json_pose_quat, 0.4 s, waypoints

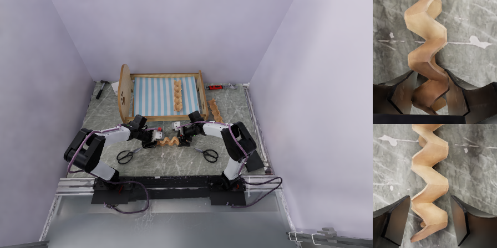R 249 -33 31, -10 78 -62, 99 13 0, 62. L 232 110 20, 6 -67 -74, -100 -4 -6, 42. Camera -193 -20 974, 51 -5 -86, 0 -100 6
{"right": {"position": [0.249, -0.033, 0.031], "rotation": [0.329, -0.593, -0.676, -0.290], "gripper": 0.062}, "left": {"position": [0.232, 0.110, 0.020], "rotation": [0.231, 0.664, -0.655, 0.277], "gripper": 0.042}}

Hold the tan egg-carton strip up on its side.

{"right": {"position": [0.250, -0.033, 0.024], "rotation": [0.322, -0.590, -0.680, -0.295]}, "left": {"rotation": [0.232, 0.664, -0.655, 0.277], "gripper": 0.040}}
